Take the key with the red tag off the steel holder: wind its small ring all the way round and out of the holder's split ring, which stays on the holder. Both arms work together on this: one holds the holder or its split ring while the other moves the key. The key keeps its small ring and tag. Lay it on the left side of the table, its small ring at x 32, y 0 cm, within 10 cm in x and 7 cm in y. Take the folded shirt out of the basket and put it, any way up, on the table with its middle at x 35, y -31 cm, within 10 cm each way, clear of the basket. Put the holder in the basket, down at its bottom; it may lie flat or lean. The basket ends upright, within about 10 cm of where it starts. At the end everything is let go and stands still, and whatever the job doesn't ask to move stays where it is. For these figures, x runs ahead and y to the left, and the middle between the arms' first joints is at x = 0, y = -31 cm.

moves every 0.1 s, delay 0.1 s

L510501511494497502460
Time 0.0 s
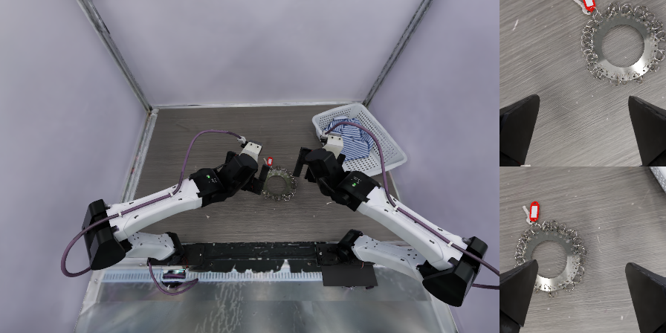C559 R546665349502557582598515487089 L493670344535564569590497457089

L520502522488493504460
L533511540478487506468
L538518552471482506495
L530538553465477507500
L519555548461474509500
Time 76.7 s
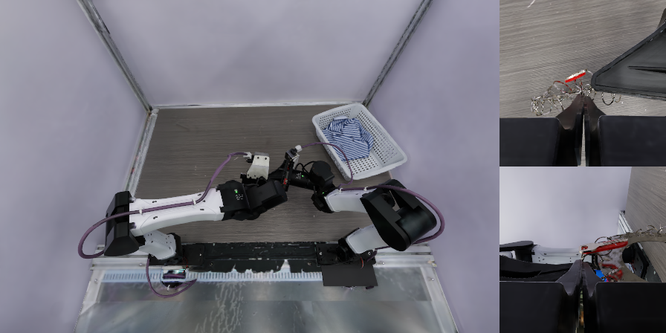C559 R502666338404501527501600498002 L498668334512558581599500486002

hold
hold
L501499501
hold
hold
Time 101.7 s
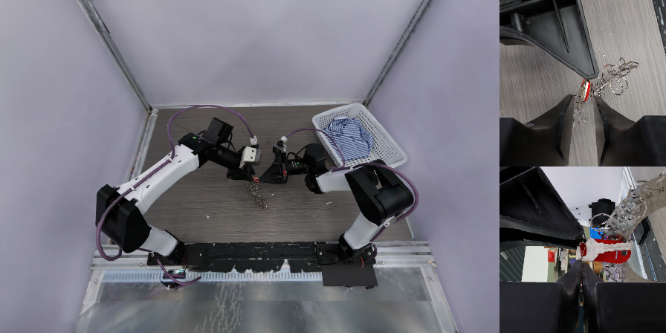C559 R501667338400501493501600496002 L499666340582556486482501402021

R500497500 L495507495496500502500
R500497500 L495507495496500502500
R500497500 L495506495496500502500
R500497500 L496506495497500502500
R500497500 L496505496497500502500
R500497500 L497504497
R500498501 L497503498
L499503499
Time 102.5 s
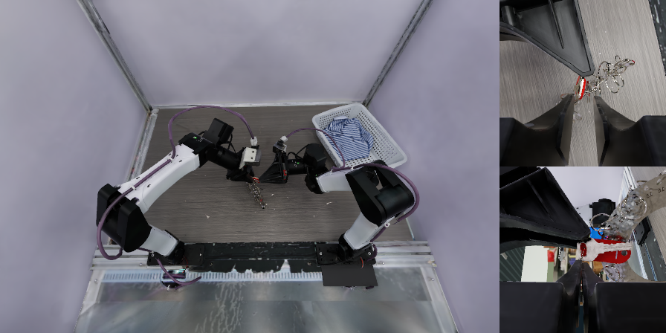C559 R501666338400501493501600497002 L498667339581557484482498402021

L499502499
L500502500
L500502500
L500502500
hold
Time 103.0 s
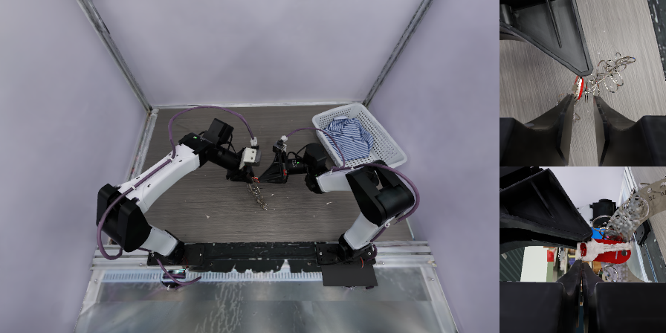C559 R501666338400501493501600497002 L498667339581557484482498402021

hold
hold
hold
hold
hold
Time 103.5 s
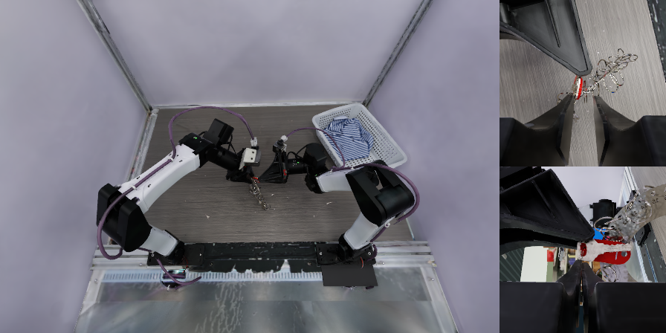C559 R501666338400501493501600497002 L498668339580557484482498402021

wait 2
L501501500
L501501500500500500491
L502501500500500500491
L502500501501500499489
L501499501501500499495
hold
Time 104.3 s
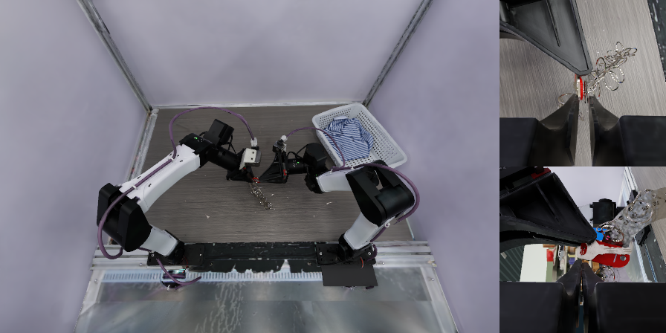C559 R501666338400500492501600498002 L498668339580557483482497402010

L501498501
L501498501
L501498501
L501498501
L501498501
